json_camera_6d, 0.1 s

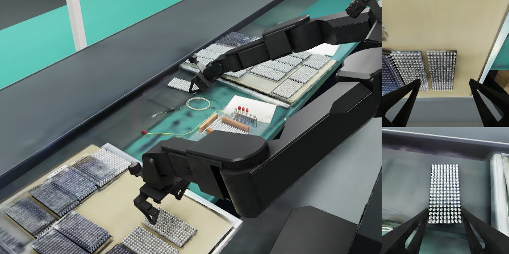R 18 -166 1672, -57 43 70, 45 -54 71, 67. L -65 207 1044, 4 81 59, 60 -49 63, 99. Camera 892, 0 -79 -61
{"right": {"position": [0.018, -0.166, 1.672], "rotation": [-0.682, -0.722, -0.113, 0.454, -0.540, 0.709], "gripper": 0.067}, "left": {"position": [-0.065, 0.207, 1.044], "rotation": [-0.799, -0.324, 0.506, 0.600, -0.490, 0.633], "gripper": 0.099}}

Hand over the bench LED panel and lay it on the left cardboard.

{"right": {"position": [0.009, -0.181, 1.668], "rotation": [-0.681, -0.723, -0.115, 0.453, -0.540, 0.710], "gripper": 0.055}, "left": {"position": [-0.072, 0.163, 1.039], "rotation": [-0.793, -0.356, 0.495, 0.609, -0.494, 0.620], "gripper": 0.100}}
